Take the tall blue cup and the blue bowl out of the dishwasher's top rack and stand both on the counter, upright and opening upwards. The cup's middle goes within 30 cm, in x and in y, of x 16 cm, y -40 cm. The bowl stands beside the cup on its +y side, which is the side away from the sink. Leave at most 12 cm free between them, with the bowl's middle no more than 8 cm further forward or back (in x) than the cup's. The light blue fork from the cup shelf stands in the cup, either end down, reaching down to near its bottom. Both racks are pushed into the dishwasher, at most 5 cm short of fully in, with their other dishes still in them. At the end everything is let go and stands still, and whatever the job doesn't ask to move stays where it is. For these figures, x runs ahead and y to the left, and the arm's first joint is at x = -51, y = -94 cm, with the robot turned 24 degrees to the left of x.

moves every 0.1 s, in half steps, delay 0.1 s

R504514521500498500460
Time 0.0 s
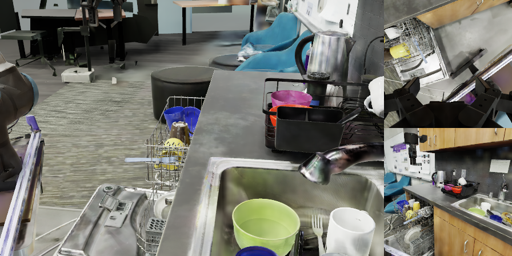C524 R447539488500600502455501411085

R509528539498498499460
R519554579498494496460
R524572602498494496469
R527590628498492496486
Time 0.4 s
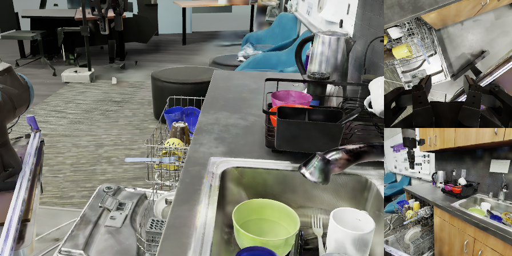C524 R449545497502600501457502410046

R526594632497492498495
R527598635495490496500
R527596635495490496500
R527598635496492495500
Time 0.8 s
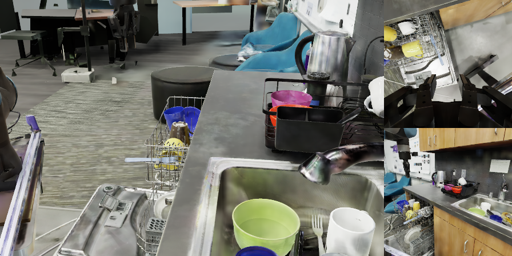C524 R455561521505600499462501407036

R527598635496492495500
R528598633495492496500
R528598633495490496500
R528596633495492496500
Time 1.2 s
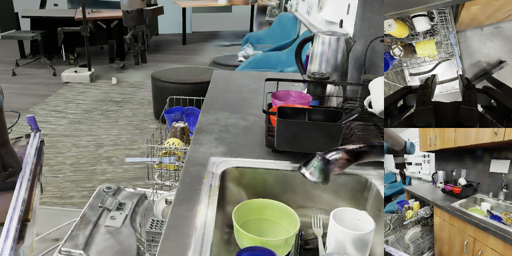C524 R460578546508600498468500405036

R527596635496490495500
R528594633496492495500
R528594633496490495500
R530596634496492495500
